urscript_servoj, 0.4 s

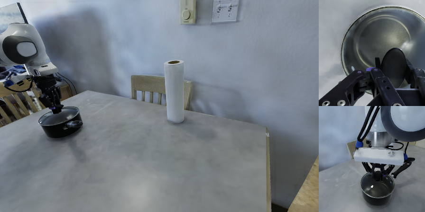R joints 23 29 2 -108 -1 137 76, 576 267 115, -1 0 -100, 79 61 -1, 36. Camera 271 -469 428, 75 46 -47, 49 -87 -7
servoj([0.4085, 0.5140, 0.0265, -1.8810, -0.0177, 2.3972, 1.3351])
rq_move(150)

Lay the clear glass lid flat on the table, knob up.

servoj([0.4076, 0.4532, 0.0279, -1.8795, -0.0154, 2.3353, 1.3338])
rq_move(254)
